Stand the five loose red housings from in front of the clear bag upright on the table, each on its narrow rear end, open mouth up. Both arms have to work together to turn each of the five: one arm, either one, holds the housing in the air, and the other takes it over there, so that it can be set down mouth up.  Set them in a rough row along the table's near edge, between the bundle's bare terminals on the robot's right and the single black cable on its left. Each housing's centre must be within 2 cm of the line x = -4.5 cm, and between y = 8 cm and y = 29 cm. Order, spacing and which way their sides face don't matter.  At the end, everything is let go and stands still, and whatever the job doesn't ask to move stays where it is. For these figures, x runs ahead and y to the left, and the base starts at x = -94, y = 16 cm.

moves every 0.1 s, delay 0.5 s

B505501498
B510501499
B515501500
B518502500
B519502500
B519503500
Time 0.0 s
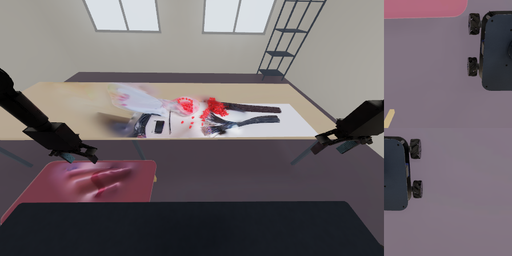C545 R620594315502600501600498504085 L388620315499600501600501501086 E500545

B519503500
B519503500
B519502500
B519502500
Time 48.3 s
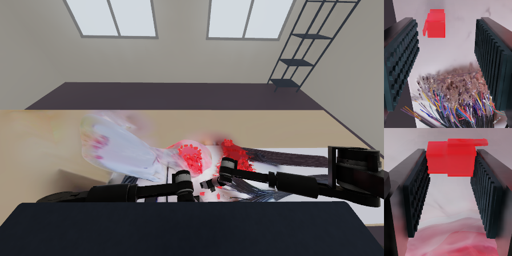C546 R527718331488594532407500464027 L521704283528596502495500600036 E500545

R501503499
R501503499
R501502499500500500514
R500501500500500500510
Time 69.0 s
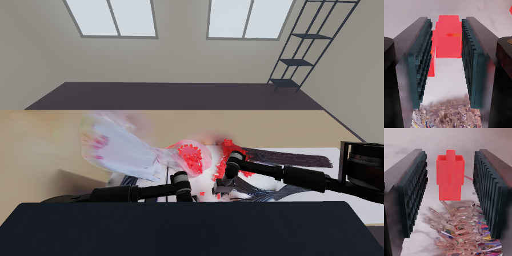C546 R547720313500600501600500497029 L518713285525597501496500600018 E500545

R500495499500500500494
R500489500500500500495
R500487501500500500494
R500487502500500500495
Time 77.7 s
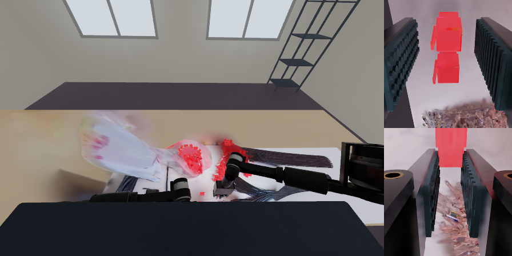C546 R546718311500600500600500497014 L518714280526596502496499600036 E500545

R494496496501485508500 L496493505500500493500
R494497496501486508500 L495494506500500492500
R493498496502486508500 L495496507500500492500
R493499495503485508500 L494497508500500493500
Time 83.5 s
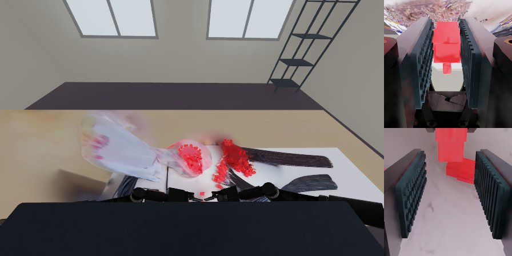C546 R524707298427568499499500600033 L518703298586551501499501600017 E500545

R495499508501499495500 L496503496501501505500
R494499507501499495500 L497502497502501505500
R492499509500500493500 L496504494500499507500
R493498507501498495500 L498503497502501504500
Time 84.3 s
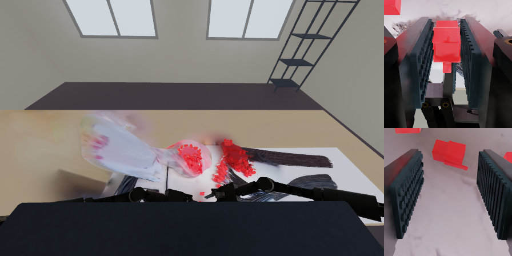C546 R524709303437578499501502600035 L514704294578563500498502600017 E500545

R493499509500500492500 L498504496500500507500
R490498511501499492500 L498503497501501508500
R491498509501499492500 L498503496501501508500
R493499508500500491500 L498502497501501508500
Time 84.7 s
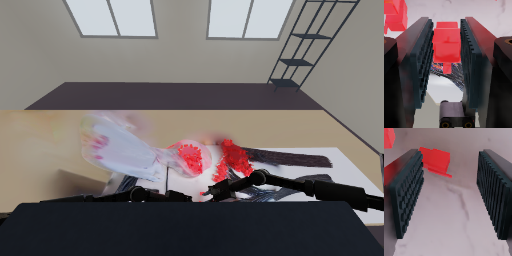C546 R521708306443582499500501600035 L513706293573568501498501600017 E500545

R493499507501499491500 L499502497501500508500
R494499506501499492500 L499502497501500508500
R495499506500500492500 L499502497501501508500
R495499506500500491500 L499502498500500508500
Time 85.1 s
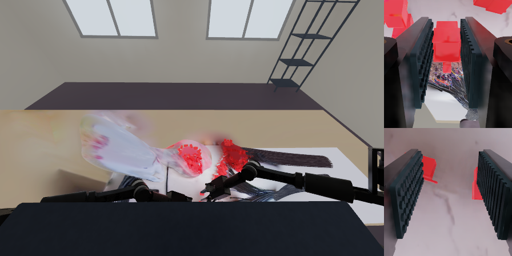C546 R519708309454589499501502600035 L511708291565576501497502600017 E500545

R495499505500500491500 L500502497500500508500
R495499504500500491500 L500502497500500508500
R496500504500500491500 L500502497500500508500
R495500503500500492500 L500502497500500508500
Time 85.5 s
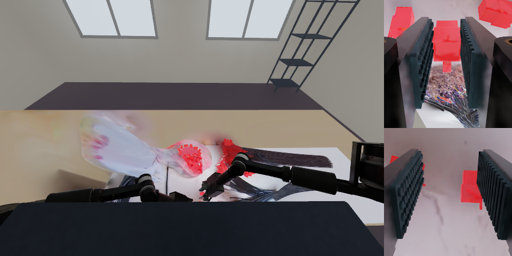C546 R517708312466594499502502600035 L510709290555583501497501600017 E500545

R496500503500500492500 L500501498500500508500
R497500502501500495500 L500500499501500505500
R497500502501500496500 L501500498501500504500
R498501502500500494500 L500502498500500505500
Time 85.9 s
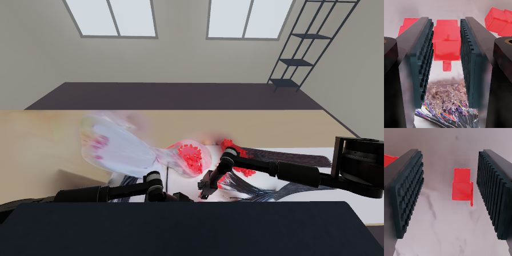C546 R516708314479598499503502600035 L510710288545589500496502600017 E500545

R497501501500500495500 L501501498500500505500
R498501501500500495500 L500501498500500505500
R499502501500500495500 L500501498500500505500
R498502500500500496500 L500501499500500504500
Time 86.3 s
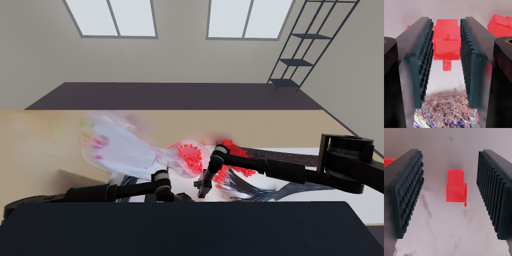C546 R515709315487599500503501600035 L510710288537593501496501600017 E500545

R499502500500500496500 L501501499500500503500
R499502500 L501501498
R499502499 L501501498
R500502499 L500501498500500501500
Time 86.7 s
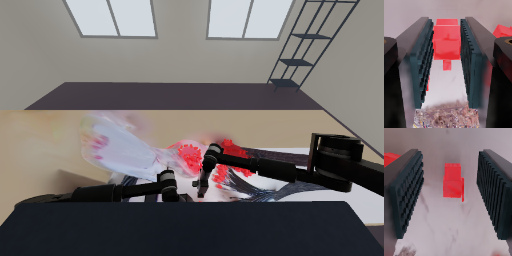C546 R515709316496600500503500600035 L509711287529596501495501600017 E500545

R500503500 L500501498
hold
R500501500 L500501499
R500502500 L500502499
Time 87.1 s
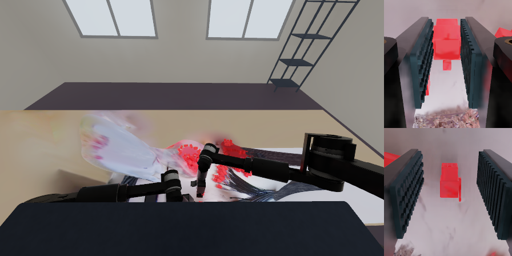C546 R515710316499600500503500600035 L510711287527596501495500600017 E500545

R500502500 L500502498
R500502499 L500501498
hold
hold
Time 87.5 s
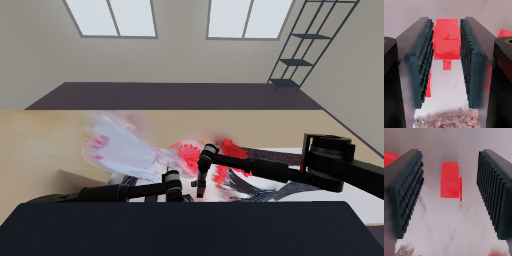C546 R515711316499600500504500600035 L509712286526597501495500600017 E500545

hold
hold
hold
R500503500 L500502495
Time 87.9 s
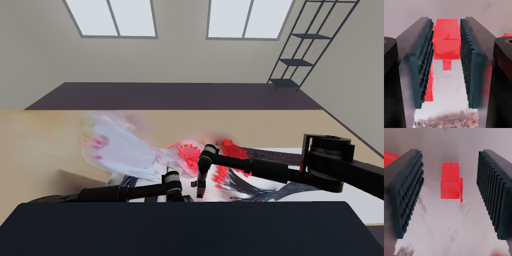C546 R515712316499600500504500600035 L509713285525597501495500600017 E500545

R500506501 L500504490
R500507500 L499506489500500501500
R501506500 L499506489
R501507500 L500506492
R501509500 L500507496
R500510499500500499495 L500505498
R501510500500500499495 L500503499
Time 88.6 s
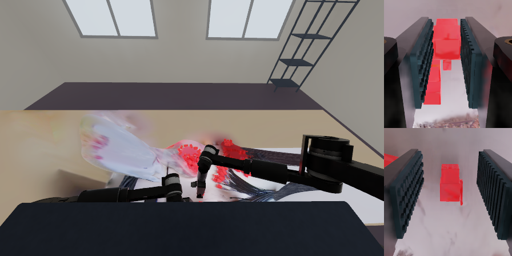C546 R515714316499600500504500600035 L509714283525597501495500600017 E500545

R500508500500500500495 L500503500
R501507499500500500494 L500503500
R500505499500500500495 L500502500500500501521
R500503500500500500494 L500501500500500501521
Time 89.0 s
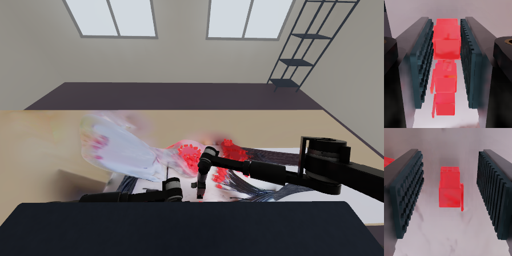C546 R515717316500600500504500600035 L509716280525597501495500600017 E500545

R500501500500500500494 L500500500500500500517
R500501500500500500495 L500500500500500500505
R500500500500500500494
R500500500500500500494
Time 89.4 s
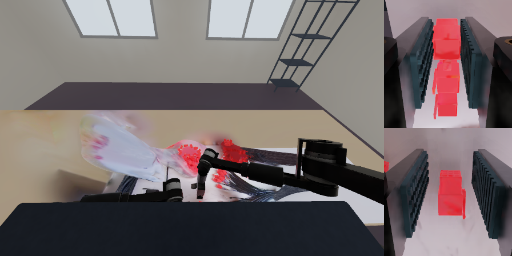C546 R516720316500600500504500600024 L510717280525597501495500600020 E500545

R501494500500500500495 L500494500
R500488500500500500495 L499488500
R500492501500500500495 L499491501
R500494501500504501495 L499492501
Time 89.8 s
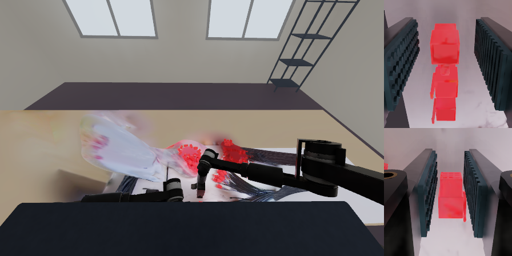C546 R516720316500600500504500600017 L509717280524597501495500600036 E500545

R500492499500509502495 L499488500
R501495500500506502507 L500492500
R501497500499509503500 L499495501500500498500
R500497499499516504500 L499495502500500496500
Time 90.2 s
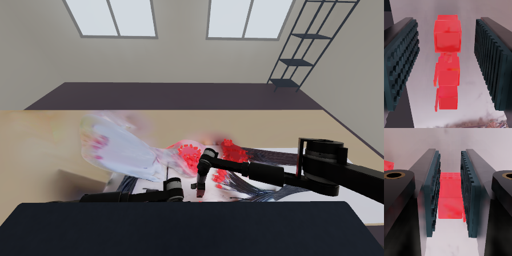C546 R515718316500600500503500600013 L509714280524597501495500600036 E500545

R501497498499518504500 L498495503500500496500
R501497497499517505500 L498495503500500496500
R501497497498517505500 L498496503500500495500
R502498496498518505500 L497497503501500495500
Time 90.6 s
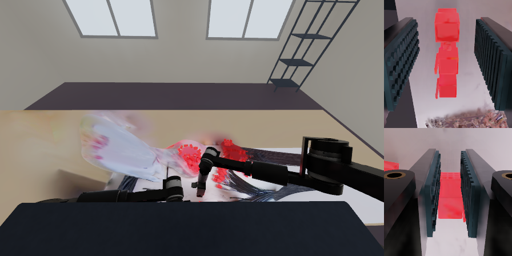C546 R515715315497600500516501599013 L509711280525597501495500600036 E500545

R501499496498518505500 L496498504501500496500
R501499496497517505500 L496498504500501496500
R501499496497517504500 L497498504500501495500
R501499496497518504500 L497498505500500495500
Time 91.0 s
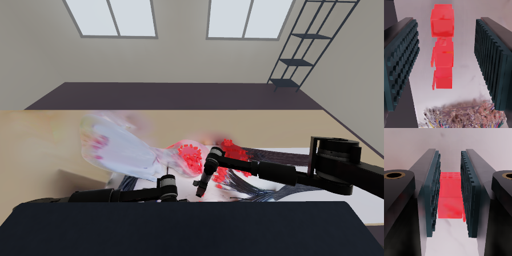C546 R515714315490599500542505591013 L509709281532595501495500600036 E500545

R501500495497517505500 L496499505500500496500
R501500495496517505500 L496500505500500496500
R501500495495517505500 L496500504500500495500
R501500496495517505500 L496500504500500495500
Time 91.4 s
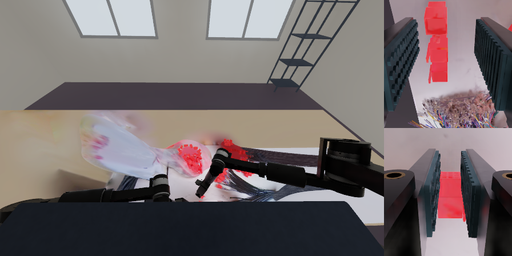C546 R515713313483598500564511576013 L508708283538592502496500600036 E500545

R501501496495518505500 L496500505499500496500
R501501495495517505500 L496500505499500496500
R501500495495517504500 L497500504500499495500
R501500496494517504500 L496500505500499495500
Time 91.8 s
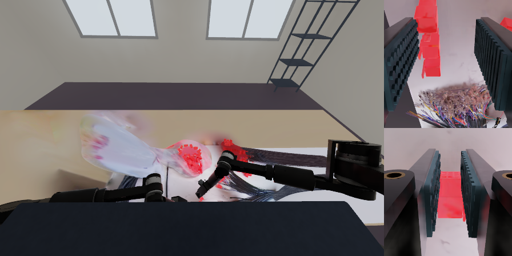C546 R515713311475597500580521556013 L507707285545589502497500600036 E500545

R501500496494516505500 L496500504500500496500
R502501495494517505500 L496500505500500496500
R501501495493517505500 L497500504500500495500
R501500495493516505500 L497500504500500495500
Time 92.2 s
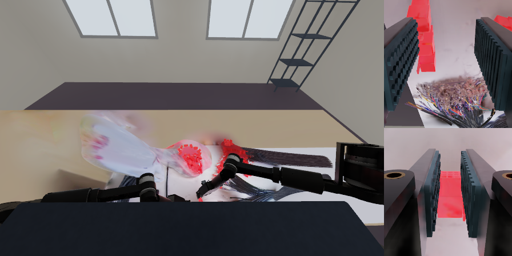C546 R515713310469595500589529534013 L505707286550587501497500600036 E500545

R501500495493517505500 L496500504500500496500
R501500495492517504500 L496500505499500496500
R501500495492516504500 L496501505499500496500
R500500496492516505500 L496501505499499495500
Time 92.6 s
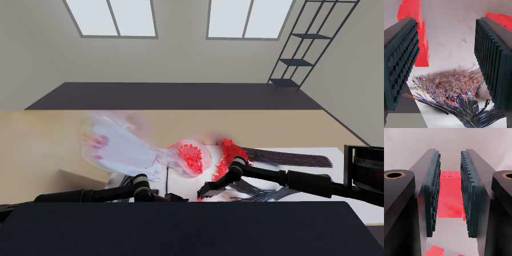C546 R515713308462593500592537508013 L504706288556583501497500600036 E500545

R501500496491516505500 L497500504500499495500
R501500495491515505500 L497500504500499496500
R501499495491515505500 L497500504500500496500
R501499495491516505500 L496500505499500495500
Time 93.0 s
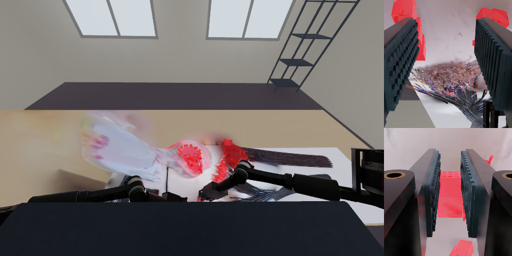C546 R515713306455590500587543477013 L503706290562578501498500600036 E500545

R501499496490516505500 L497499505499499495500
R501499495490515505500 L497499504499499496500
R501499496489515504500 L497499504499500496500
R501499495489515504500 L497499505499499495500
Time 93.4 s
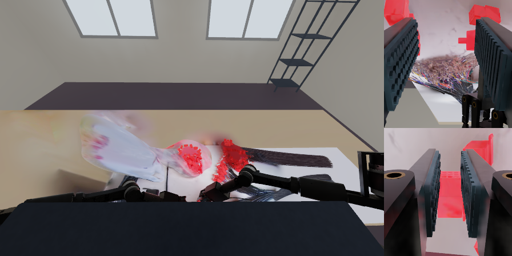C546 R515712304449586499575545452013 L502706292568574501499500600036 E500545

R500498496489515505500 L497499505499499495500
R501498496490514505500 L498499504499499496500
R501499498494508503500 L499499502
R501498498493509503500 L499498502500500497500
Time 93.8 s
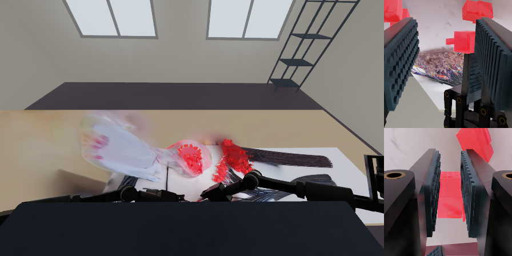C546 R515712302443582499559540430013 L501705294572569501499500600036 E500545

R499496497489513504500 L500496503500501496500
R500497497488514504500 L500496503499499495500
R500497497488513505500 L501496502500500495500
R501497496487513505500 L501496502499499496500
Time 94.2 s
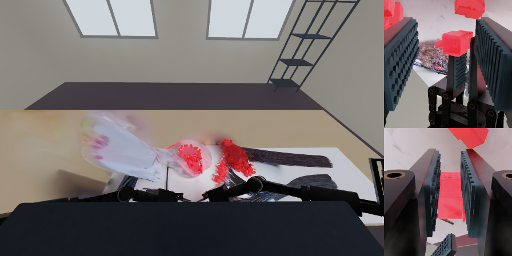C546 R515711300438578499542533416013 L500704295576565501498500600036 E500545

R501497497487514505500 L502495502499500495500
R500497497487514505500 L502495501499500495500
R501497497486513505500 L502495502499499495500
R501498498492507503500 L501497501
